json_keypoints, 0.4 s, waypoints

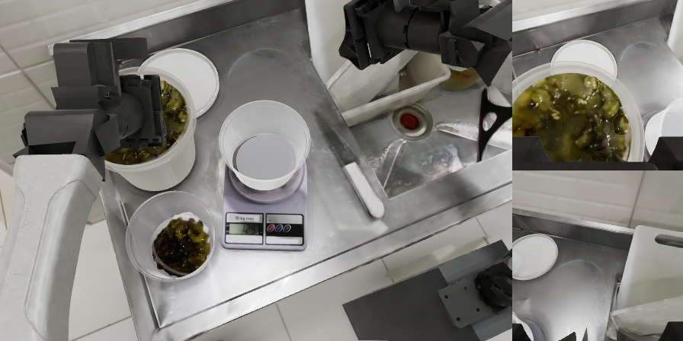R 439 -222 220, 78 21 -59, 25 -97 0, 46. L 433 140 184, 55 -35 -76, -42 -90 11, 36. Camera 84 99 764, 35 -14 -92, -38 -93 0
{"right": {"points": [345.9, -247.1, 290.9, 430.9, -190.6, 219.8, 447.5, -254.1, 219.5]}, "left": {"points": [367.7, 182.0, 275.9, 421.3, 115.0, 187.4, 445.0, 165.8, 181.3]}}

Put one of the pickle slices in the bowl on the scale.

{"right": {"points": [345.8, -246.8, 290.9, 431.0, -190.7, 219.7, 447.4, -254.0, 219.5]}, "left": {"points": [363.6, 180.4, 253.3, 415.6, 114.2, 163.3, 439.1, 164.8, 157.1]}}
